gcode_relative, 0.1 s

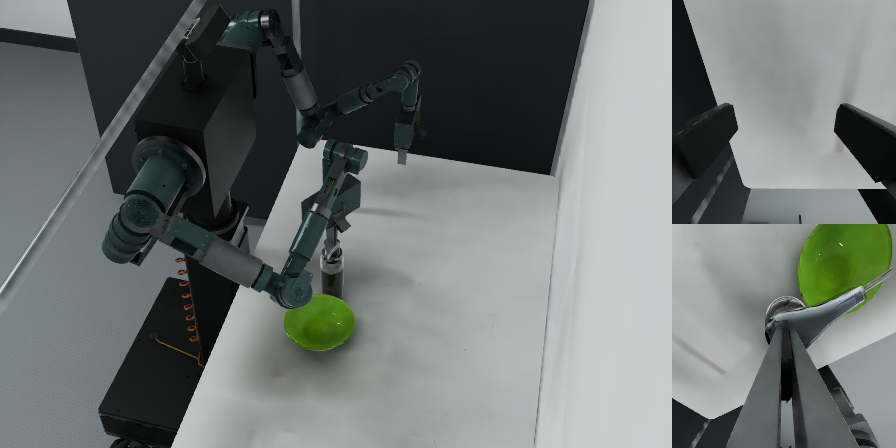R 332 -41 211, 0 0 -100, -54 -84 0, 0. L 425 420 134, -1 0 -100, 1 -100 0, 80. Camera 733 -1515 1785, -18 68 -71, 97 26 0

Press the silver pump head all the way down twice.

T1 G91 G1 X0.2 Y-1.0 Z5.7 A-0.1 B0.0 C0.0 S0.0
